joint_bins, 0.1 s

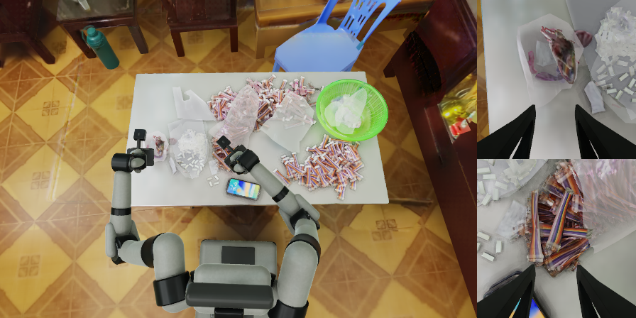R joints -26 13 -39 -105 24 82 -1, 485 24 115, 34 26 -90, 73 -68 9, 41. L joints -5 44 16 -113 52 84 5, 476 381 146, 45 -1 -89, -2 -100 0, 41. Camera 67 -21 1280, 33 2 -94, 3 -100 -1

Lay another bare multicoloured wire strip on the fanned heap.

128 139 125 114 130 127 127 119 128 128 128 128 128 128 128 118
